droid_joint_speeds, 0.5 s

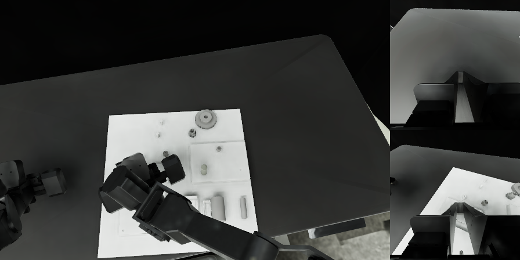R joints 47 120 79 -4 24 22, 416 90 70, 74 18 -65, 24 -97 0, 9. L joints 17 114 59 10 10 10, 472 361 25, 71 4 -70, 5 -100 0, 7. Camera 154 7 758, 44 -10 -89, -21 -98 0

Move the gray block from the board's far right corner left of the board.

[0.30, 0.49, 0.65, -0.13, -0.05, -0.04, 0.98, 0.00, 0.00, 0.00, 0.00, 0.00, 0.00, 1.00]
